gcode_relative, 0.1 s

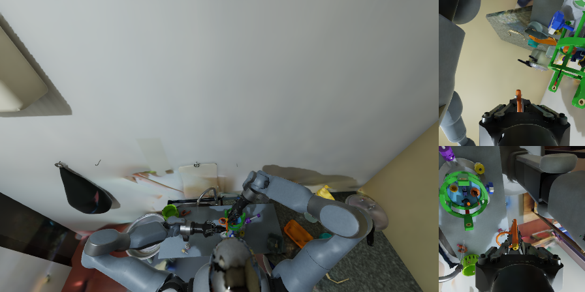R 306 -24 387, -27 52 -81, -92 9 37, 27. L 279 -5 315, -9 -100 0, 93 -8 -36, 11. Camera -41 38 1313, 70 -3 -72, -5 -100 -1

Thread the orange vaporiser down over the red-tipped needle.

T1 G91 G1 X-0.1 Y0.8 Z-1.6 A0.0 B0.0 C0.0 S27.2
T2 G91 G1 X0.0 Y0.0 Z0.0 A0.0 B0.0 C0.0 S0.0
